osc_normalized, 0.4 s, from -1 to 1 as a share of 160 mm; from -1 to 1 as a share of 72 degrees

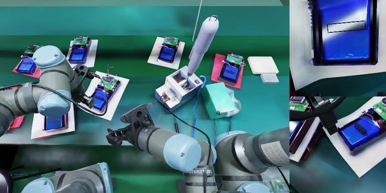R 240 102 189, 43 62 -66, 62 -73 -28, 88. L 360 282 113, 0 0 -100, -43 -90 0, 59. Camera 71 -3 745, 46 2 -89, 2 -100 -1

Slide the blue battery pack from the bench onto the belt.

[0.000, 0.000, 0.000, 0.000, 0.000, 0.000, -0.99, -0.022, 0.012, -0.405, 0.000, 0.000, 0.000, -0.35]
